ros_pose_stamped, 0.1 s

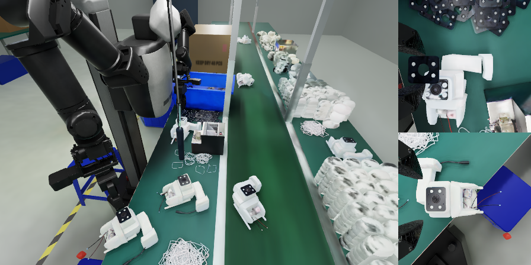R 11 -493 192, 3 -4 -100, -68 73 -5, 64. L 97 212 149, 4 -18 -98, -18 -97 17, 44. Camera 347 -840 819, -10 78 -62, 99 13 0
right_pose: {position: {x: 0.0113, y: -0.4933, z: 0.1923}, orientation: {x: -0.365, y: 0.931, z: -0.024, w: 0.004}}
right_gripper: {position: 0.0639}
left_pose: {position: {x: 0.0966, y: 0.2124, z: 0.1491}, orientation: {x: 0.991, y: -0.090, z: 0.028, w: 0.091}}
left_gripper: {position: 0.0443}

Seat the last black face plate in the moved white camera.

right_pose: {position: {x: 0.0113, y: -0.4934, z: 0.1922}, orientation: {x: -0.365, y: 0.931, z: -0.024, w: 0.005}}
right_gripper: {position: 0.0644}
left_pose: {position: {x: 0.0968, y: 0.1992, z: 0.1458}, orientation: {x: 0.991, y: -0.090, z: 0.032, w: 0.090}}
left_gripper: {position: 0.0380}
